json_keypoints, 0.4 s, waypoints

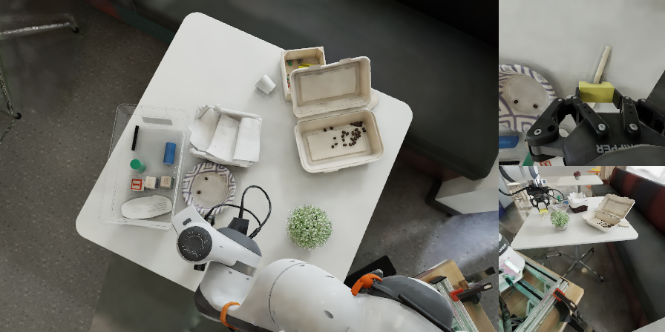R 480 285 42, 2 1 -100, -77 64 -1, 60. Camera 419 194 1244, 16 -9 -98, -48 -88 0
{"arm": {"points": [477.4, 284.3, 162.4, 511.3, 259.9, 42.9, 449.3, 311.0, 41.9]}}

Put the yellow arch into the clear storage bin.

{"arm": {"points": [530.4, 277.5, 277.5, 553.1, 273.8, 158.0, 521.0, 298.9, 158.0]}}
